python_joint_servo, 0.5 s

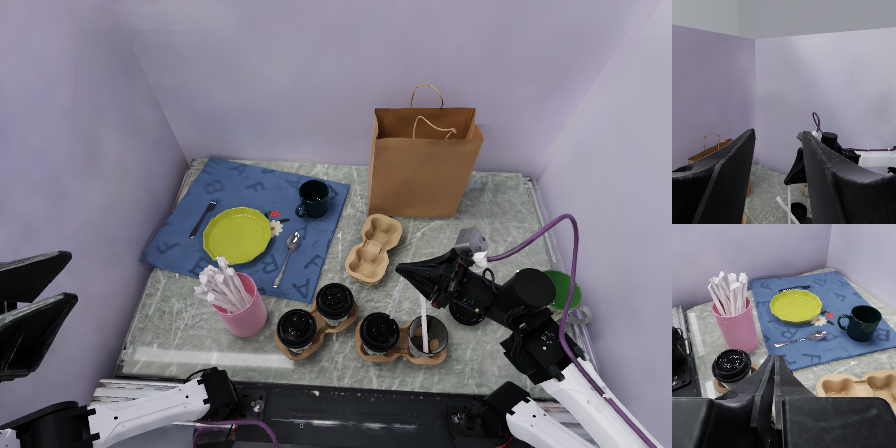R joints 35 44 45 3 -29 5, 191 -65 344, 44 90 6, 90 -44 -4, 3. L joints -59 40 120 -45 0 -1, 4 287 648, 41 -70 58, -86 -50 0, 41. Camera -120 39 935, 56 3 -83, 5 -100 0
right.servo_j([0.603, 0.770, 0.785, 0.050, -0.503, 0.084])
right.gripper.move(0.003)
left.servo_j([-1.032, 0.695, 2.090, -0.781, 0.005, -0.017])
left.gripper.move(0.041)

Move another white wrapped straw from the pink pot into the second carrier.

right.servo_j([0.539, 0.601, 0.466, 0.277, -0.550, 0.087])
right.gripper.move(0.000)
left.gripper.move(0.040)
